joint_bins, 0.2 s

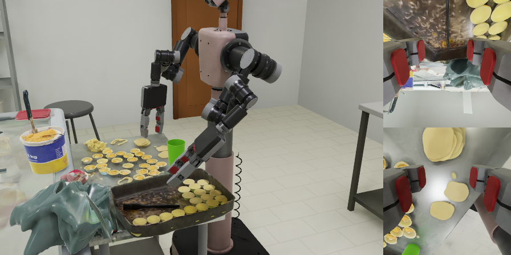R joints -53 115 -161 85 24 -117 -36, 351 -108 81, 10 -2 -100, -89 -45 -8, 85. L joints -118 -91 39 -128 -23 126 -130, 429 525 137, 66 -21 -72, 30 95 0, 82. Torso joints 205. Base. Camera 815 1849 845, -31 -89 -34, -94 33 0

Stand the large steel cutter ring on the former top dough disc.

126 131 128 126 119 125 110 204 128 128 128 128 128 128 128 203 128 128 128 128
